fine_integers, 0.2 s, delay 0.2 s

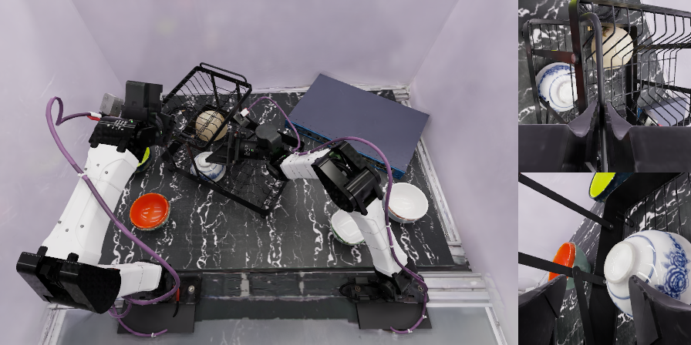R 371 182 112, 22 97 -9, 59 -20 -78, 61. L 351 273 281, 71 28 -65, 70 -41 59, 6. Camera -126 25 850, 51 2 -86, 0 -100 -2
37127,18195,11211,-16644,-3764,-6654,6082,35132,27348,28138,21685,15728,11892,600

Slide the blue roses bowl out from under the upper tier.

39539,16031,9337,-17053,-3421,-6572,6002,34387,26866,25614,22840,15535,10971,0
